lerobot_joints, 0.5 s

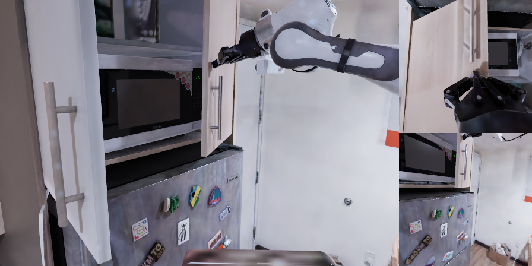R joints -5 -23 8 -101 8 145 -7, 583 56 277, 92 10 -38, -10 99 0, 0. Camera -20 723 243, 70 -69 -20, -70 -71 0
{"j1.pos": -5.2, "j2.pos": -23.4, "j3.pos": 8.4, "j4.pos": -101.0, "j5.pos": 7.7, "j6.pos": 144.9, "j7.pos": -6.9, "grip.pos": 0}

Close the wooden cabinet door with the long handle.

{"j1.pos": -6.6, "j2.pos": -10.3, "j3.pos": 13.0, "j4.pos": -87.4, "j5.pos": 2.3, "j6.pos": 144.9, "j7.pos": -2.1, "grip.pos": 0}
